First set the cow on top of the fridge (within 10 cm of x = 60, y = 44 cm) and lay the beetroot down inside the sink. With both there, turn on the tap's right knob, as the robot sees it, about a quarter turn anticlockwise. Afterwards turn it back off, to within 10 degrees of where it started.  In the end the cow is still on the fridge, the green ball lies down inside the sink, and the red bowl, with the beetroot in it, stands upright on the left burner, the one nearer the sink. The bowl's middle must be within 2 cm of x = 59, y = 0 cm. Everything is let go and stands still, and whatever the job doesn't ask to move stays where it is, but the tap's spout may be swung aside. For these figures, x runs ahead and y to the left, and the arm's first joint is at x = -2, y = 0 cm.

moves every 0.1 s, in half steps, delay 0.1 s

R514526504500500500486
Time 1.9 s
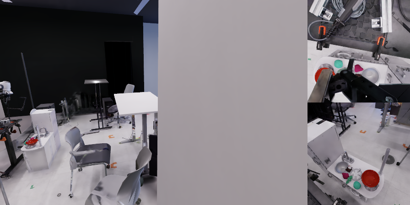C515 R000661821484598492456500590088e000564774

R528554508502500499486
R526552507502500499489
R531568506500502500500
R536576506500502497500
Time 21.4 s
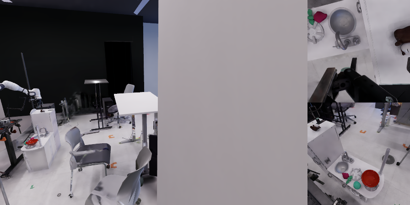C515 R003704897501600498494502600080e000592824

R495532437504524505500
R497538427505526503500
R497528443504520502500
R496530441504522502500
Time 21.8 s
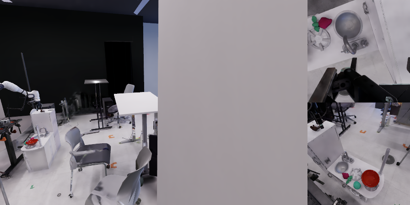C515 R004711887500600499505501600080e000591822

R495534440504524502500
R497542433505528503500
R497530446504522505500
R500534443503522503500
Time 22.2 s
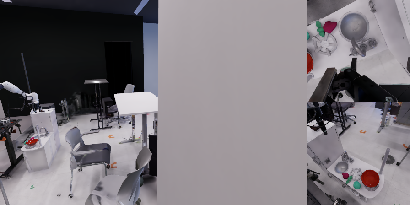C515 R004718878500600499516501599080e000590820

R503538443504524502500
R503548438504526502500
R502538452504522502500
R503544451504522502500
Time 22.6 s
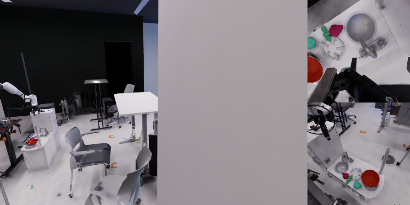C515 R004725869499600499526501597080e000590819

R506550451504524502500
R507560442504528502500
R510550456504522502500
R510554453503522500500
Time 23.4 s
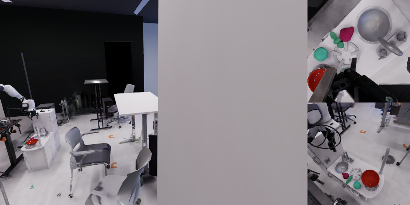C515 R004741853499600500547500589080e000595817

R510564458503524500500
R509572451503528500500
R510558461503522500500
R510564461501522502500
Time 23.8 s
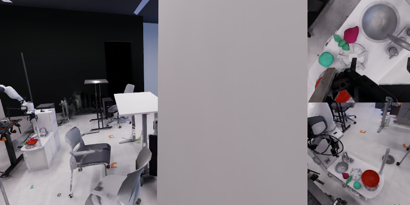C515 R004749847498600501555500584080e000599817

R508568462503524500500
R508578460503528500500
R509564470503522500500
R507572471503522500500
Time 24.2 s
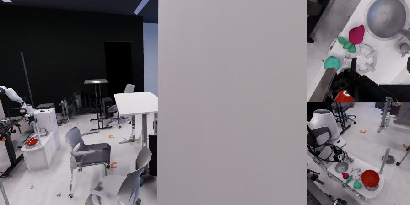C515 R003759839498600501565501576080e000605816

R508576475503524500500
R508586475503528500500
R511572485503522500500
R510578490503522500500
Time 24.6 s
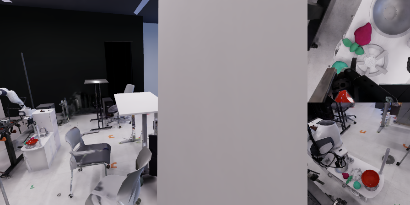C515 R001770834498600500572501569080e000611816

R509584492504524499500
R506594492504528499500
R508578494504522499500
R507582496504524499500
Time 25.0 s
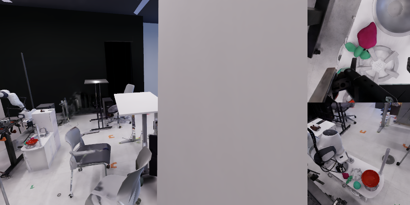C515 R000779832498600501579501562080e000618817

R507580499504524499500
R507578502504524499500
R505574503503520500500
R509556505503516500500
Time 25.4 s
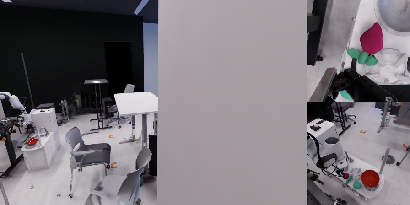C515 R000790830498600501585501553080e000627817

R511548507504514499500
R512540508504512499500
R512538508504512499500
R511536507504510499500
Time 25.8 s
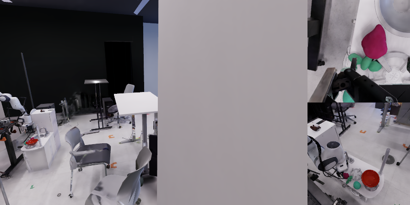C515 R000795831498600501587501549080e000633817

R511534507504510499500
R509532505503510500500
R509530505503510500500
R509530505503510500500
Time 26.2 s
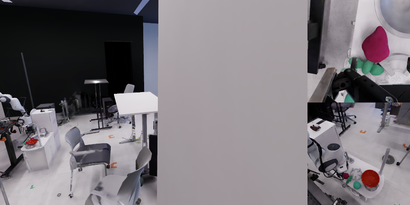C515 R000799831498600502589501546080e000636818

R509524505503508500500
R509518505503506500500
R511514507
R511512507
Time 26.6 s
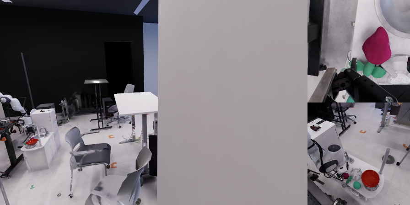C515 R000800831498600502590501544080e000637818

R511510507
R509510505
R508510504
R504508502
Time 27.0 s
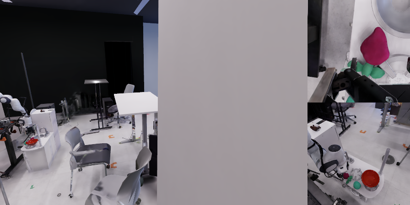C515 R000801831498600503591500542080e000638818

R501506502
hold
hold
R497496500
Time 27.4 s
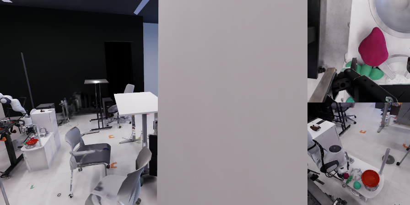C515 R000802831499600503591500542080e000640818

R497496500
R499496498
R499496498
R499496498
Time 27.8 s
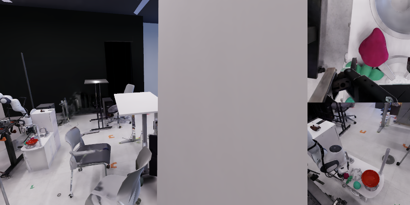C515 R000802832498600503590501543080e000640818

R499496498
R499496498
R499496498
R499496498
R499496498
R499496498
R499496498
R499496498
R499496498
R497496497
R497498497
R497498497
R497500497
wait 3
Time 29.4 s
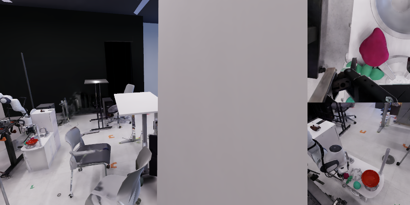C515 R000802831498600503591501542080e000640817

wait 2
R496520495503504500500
R491540492507510502500
R492560494507510502500
R493578498506506501500
R502580506506504498500
R507576512
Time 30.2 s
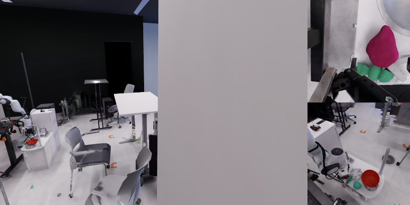C515 R000806829495600505592503539080e000642815

R513564515503500495500
R515556516503500495500
R517542514503500495500
R514534514503500495500
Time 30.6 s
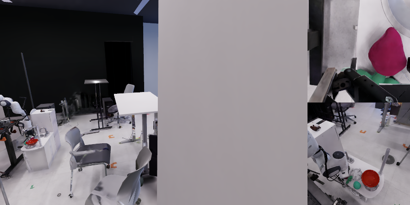C515 R000813829495600505592503539080e000649814

R513526513502500496460
R512524511502500496460
R509522511502500496460
R508522509502500496460
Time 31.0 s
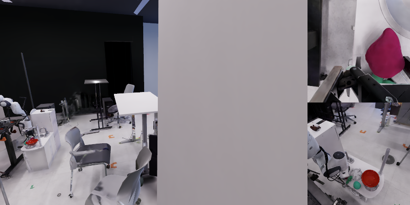C515 R000814830496600506592502539058e000651814

R505520506502500496460
R504516505500500497460
R504512505500500497460
R504512505500502497460
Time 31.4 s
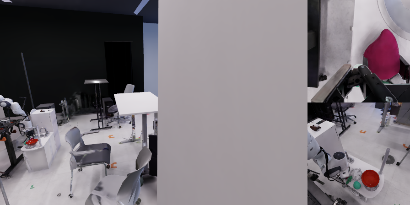C515 R000815830496600506592502539049e000651814

R503512503
R503512503
R503512503
R503512503
R503512503
R501514502
R501512502
R500512503
R500512503
R501514502
R492484506
R484454508
R483434511500486497490
R480418511499472498490
R486410511499458498490
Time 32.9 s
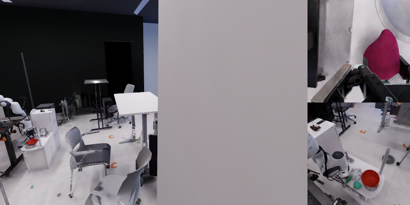C515 R000812832497600507590500543048e000648815

R490412510497448500490
R491424518497444500490
R489438524496442501490
R484456534496442501490
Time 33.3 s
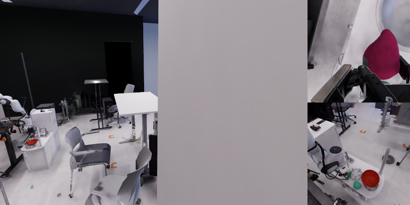C515 R000803836498600506576498565048e000641816

R483470540496442501490
R483482542494440502490
R487490544494440502490
R494496543496440501490
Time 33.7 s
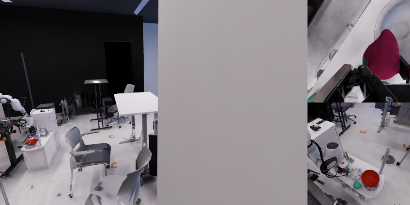C515 R000801843497600505554498584048e000640818

R501504543496442501490
R502514540496442501490
R505524540497442500490
R505534537496442498490
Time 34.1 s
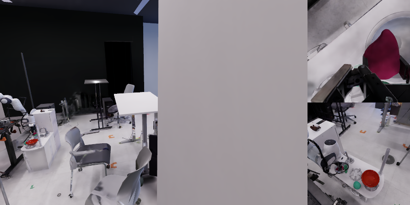C515 R000801850495600503528498596048e000642820

R506540536496440498490
R508546532496440498490
R510548531496440498490
R512550527496442498490
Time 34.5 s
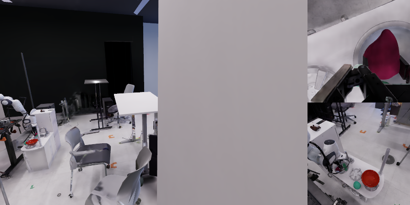C515 R000807856496600501498499600048e000648821

R512552524496442498490
R509556521496452498490
R507558518497464497490
R506552513497474497490
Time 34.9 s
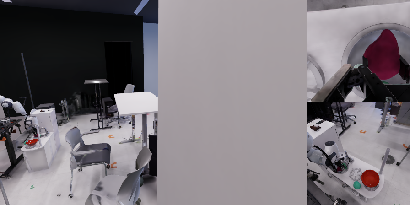C515 R000813859496600500476499597048e000656821

R502546509497484500490
R501538504497490500490
R503530503497494500490
R501526502496494498490
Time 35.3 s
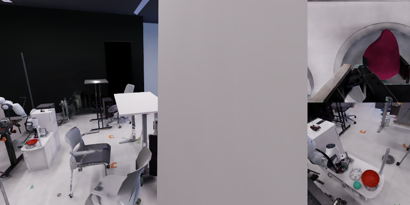C515 R000820860496600500469499595048e000664821

R498524501
R497522500
R497522500
R497518500
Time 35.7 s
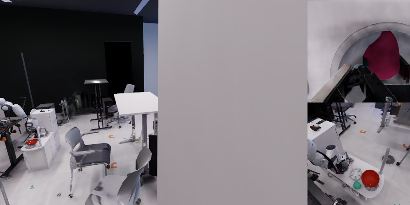C515 R000823860497600500469499595048e000667820

R499512498
R497508497
R497504497
R496502495
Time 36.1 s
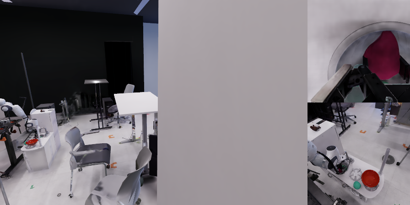C515 R000824860497600500468499595048e000669820

R497502497
R497502497
R499502496
R499502496
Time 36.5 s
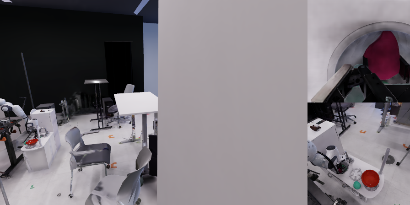C515 R000824860497600499466500594048e000670820

R499502496
R499502496
R499502496
R499502496
hold
